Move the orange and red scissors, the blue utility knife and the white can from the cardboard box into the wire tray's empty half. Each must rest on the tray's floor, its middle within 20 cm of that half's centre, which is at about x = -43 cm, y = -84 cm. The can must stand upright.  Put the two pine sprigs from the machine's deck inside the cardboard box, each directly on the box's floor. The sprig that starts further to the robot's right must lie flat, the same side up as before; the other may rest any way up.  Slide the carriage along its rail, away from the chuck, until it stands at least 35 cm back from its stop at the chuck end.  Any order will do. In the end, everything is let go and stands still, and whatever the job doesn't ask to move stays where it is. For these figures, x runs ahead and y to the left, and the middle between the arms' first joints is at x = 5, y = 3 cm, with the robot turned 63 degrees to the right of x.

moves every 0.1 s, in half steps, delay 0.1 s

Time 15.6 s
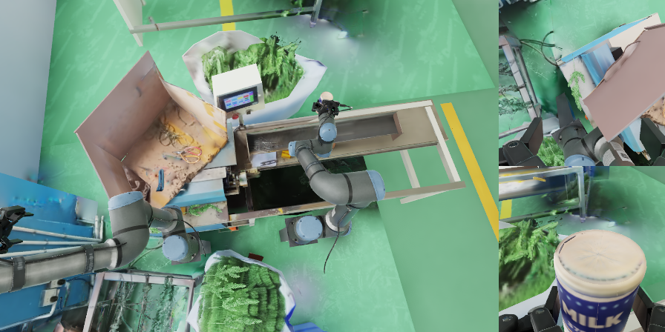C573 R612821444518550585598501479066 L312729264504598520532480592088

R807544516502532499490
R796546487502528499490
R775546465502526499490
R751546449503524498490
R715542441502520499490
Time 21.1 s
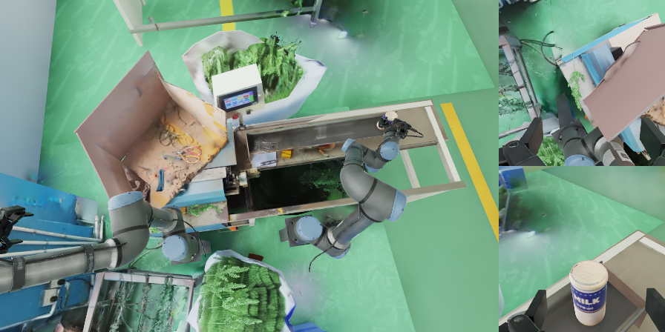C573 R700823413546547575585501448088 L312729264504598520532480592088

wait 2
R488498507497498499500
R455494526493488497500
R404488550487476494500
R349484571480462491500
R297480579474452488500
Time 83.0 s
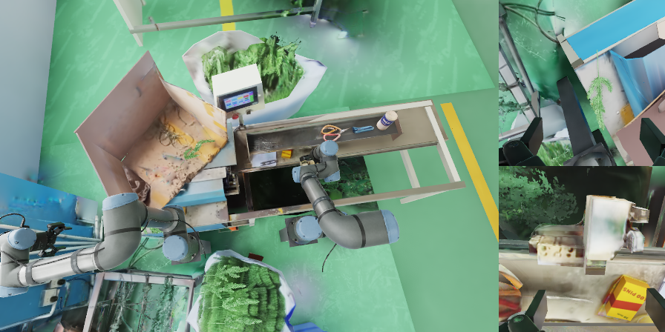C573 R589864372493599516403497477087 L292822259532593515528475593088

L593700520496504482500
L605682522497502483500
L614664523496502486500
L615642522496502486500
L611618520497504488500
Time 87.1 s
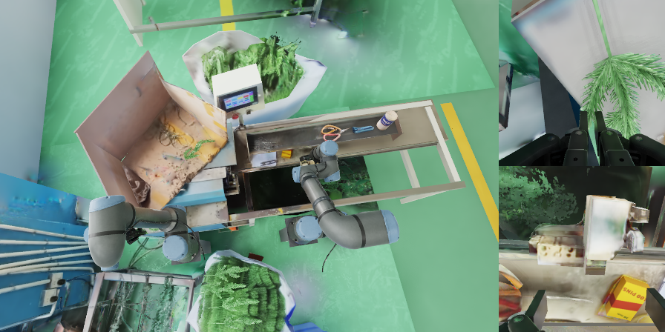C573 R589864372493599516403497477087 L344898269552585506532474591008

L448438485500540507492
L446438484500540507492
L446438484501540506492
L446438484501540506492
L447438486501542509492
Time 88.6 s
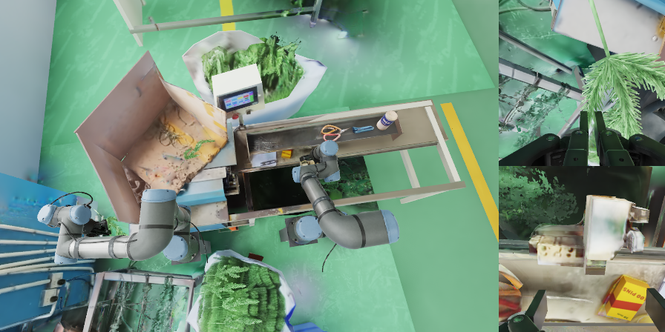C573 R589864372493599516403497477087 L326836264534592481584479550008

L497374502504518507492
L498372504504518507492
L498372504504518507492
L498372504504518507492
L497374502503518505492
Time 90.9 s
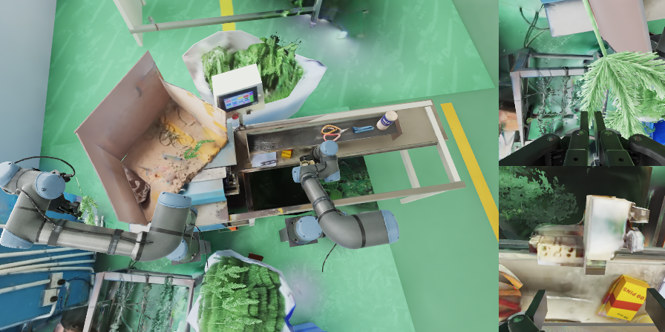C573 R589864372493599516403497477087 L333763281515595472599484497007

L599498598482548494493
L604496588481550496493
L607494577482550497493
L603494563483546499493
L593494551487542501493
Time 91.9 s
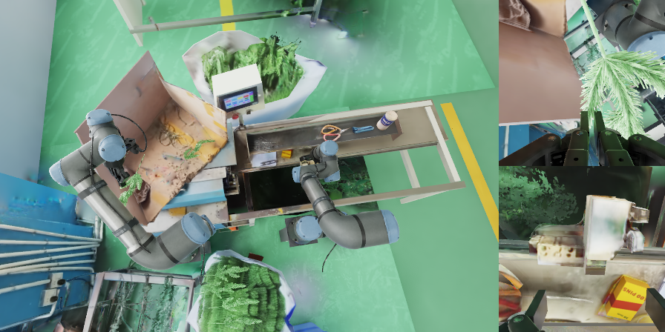C573 R589864372493599516403497477087 L371761308492585448580474445007

hold
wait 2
L496510509
L485538533
L470582566
L461628593
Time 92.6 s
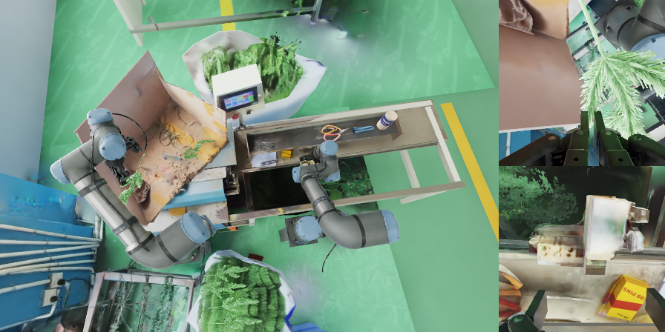C573 R589864372493599516403497477087 L370765312492585449579474445007

L462666609
L471696612
L483716605
L497724589
L508720570
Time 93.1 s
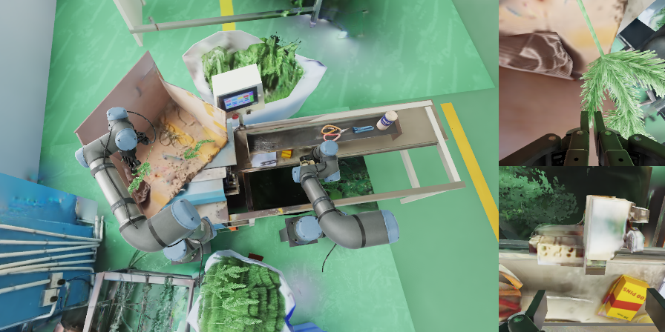C573 R589864372493599516403497477087 L363806335492585449579474445007

L520702551
L525672532
L525634517
L516584507
L508538502
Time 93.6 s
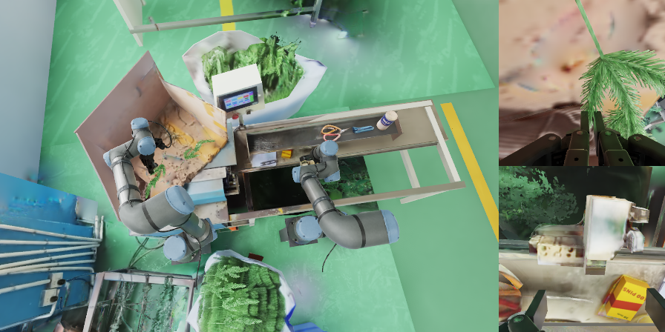C573 R589864372493599516403497477087 L367846345492585449579474445007

L503510501
hold
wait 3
L500512500
L500524500
L499532498498502501493
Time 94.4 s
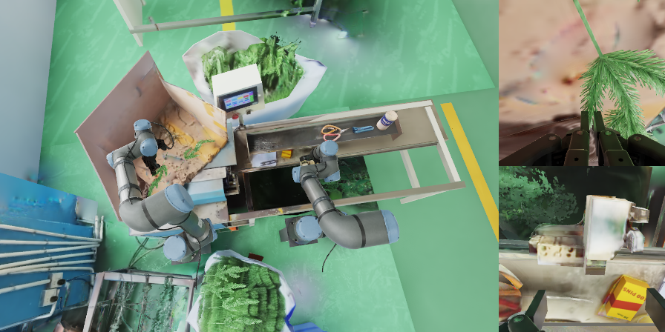C573 R589864372493599516403497477087 L367850345492585449579474445007

L501532497
L499532498
L500532500
L500534500
L499534498
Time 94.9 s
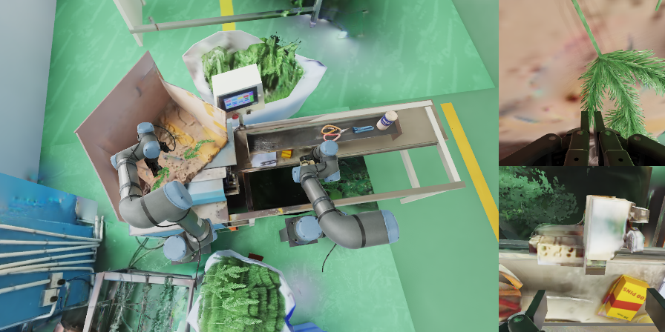C573 R589864372493599516403497477087 L367857345492585448579474445006

L499522498
L500508500501500502514
L500500500501500502512
L500498500501500502512
hold
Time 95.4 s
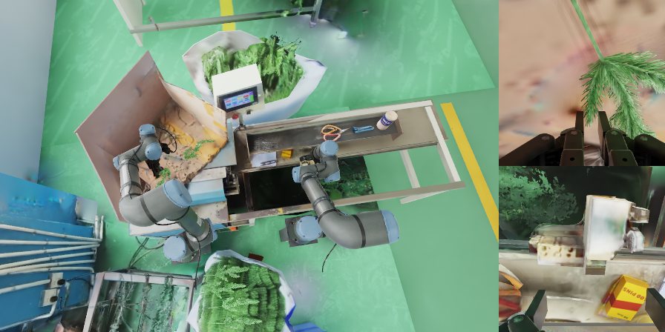C573 R589864372493599516403497477087 L367861345491585448579474445017

hold
hold
L500500500
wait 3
L492462505
L484422512
L489386512
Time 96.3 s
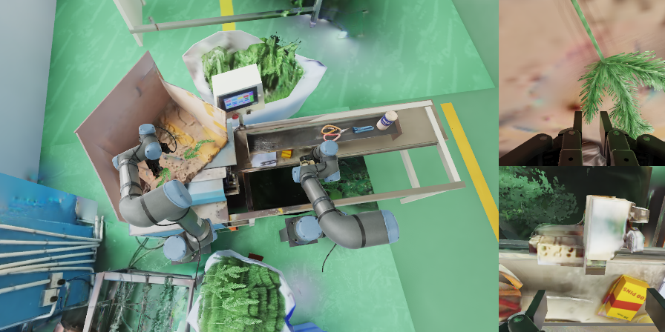C573 R589864372493599516403497477087 L367857345491585448579475445018

L503380508
L511376503500500500540
L512376504500500500540
L508422502500500500540
L504468502500500500540
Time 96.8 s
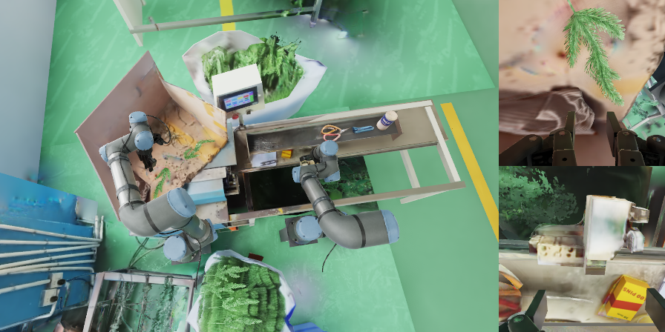C573 R589864372493599516403497477087 L367830346491585448579474444037

L501500502500500500540
L501502502500500500533
L501502502500500500521
L500502500500500500509
hold
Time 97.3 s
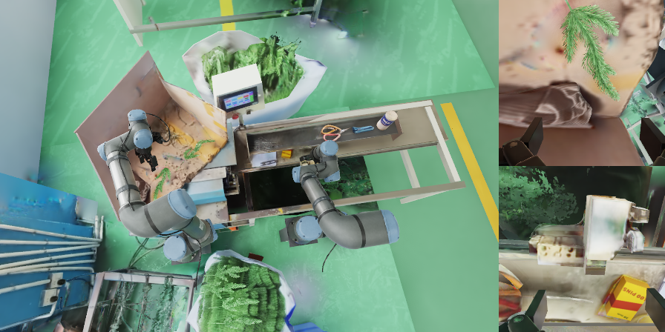C573 R589864372493599516403497477087 L368828347491585448579475444088

hold
hold
hold
hold
hold
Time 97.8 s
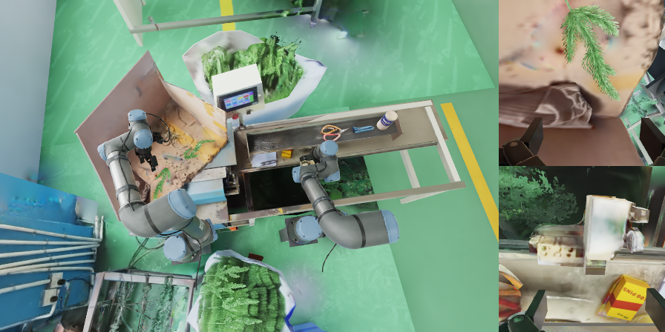C573 R589864372493599516403497477087 L368828347491585448579475444087

hold
hold
hold
hold
hold
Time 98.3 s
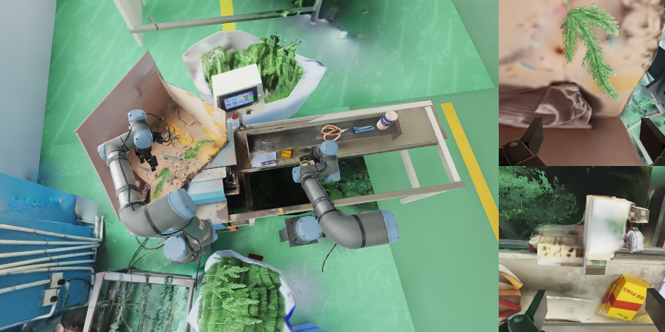C573 R589864372493599516403497477087 L368828347491585448579475444087

hold
hold
hold
hold
hold
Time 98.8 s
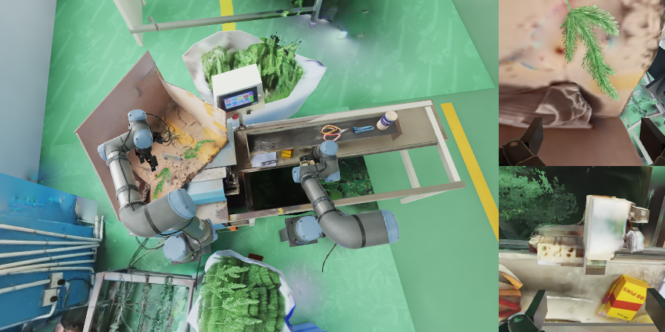C573 R589864372493599516403497477087 L368828347491585448579475444087

done
